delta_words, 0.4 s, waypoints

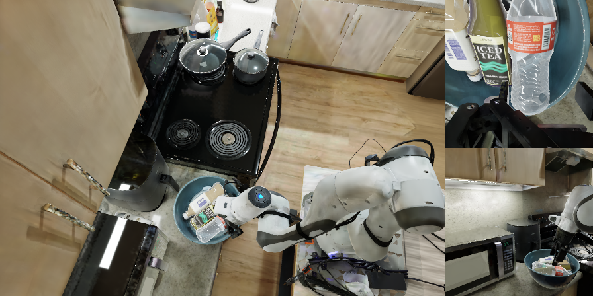R -14 1158 252, -35 94 -3, 54 18 -82, 72. Camera 1290, -1 89 45, 100 1 0

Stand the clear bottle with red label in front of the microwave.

R left 31 down 71 away 2 tipaway 1 ccw 2 tipleft 1 close 1
